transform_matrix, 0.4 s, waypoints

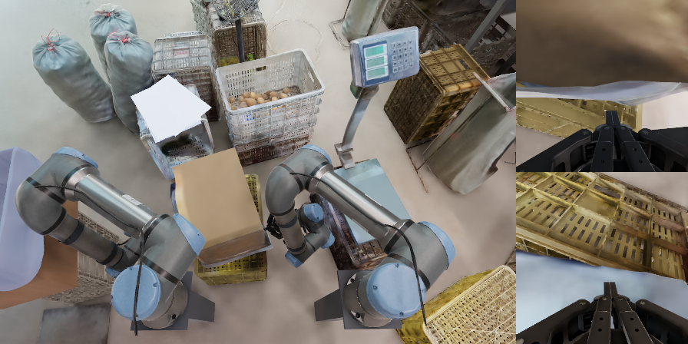R 347 -12 345, 1 65 -76, -91 -31 -28, 1. L 235 332 344, -20 -71 -67, -81 -27 53, 1. Camera -81 3 1733, 47 1 -88, -1 -100 -2
right matrix: 0.414 -0.910 0.009 0.347 -0.694 -0.309 0.650 -0.012 -0.589 -0.275 -0.760 0.345; gripper: 0.001
left matrix: 0.554 -0.807 -0.202 0.235 -0.648 -0.266 -0.713 0.332 0.522 0.526 -0.671 0.344; gripper: 0.001

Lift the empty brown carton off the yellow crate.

right matrix: 0.415 -0.910 0.008 0.346 -0.693 -0.311 0.651 -0.008 -0.589 -0.276 -0.759 0.345
left matrix: 0.555 -0.807 -0.203 0.236 -0.647 -0.265 -0.715 0.327 0.523 0.528 -0.669 0.344
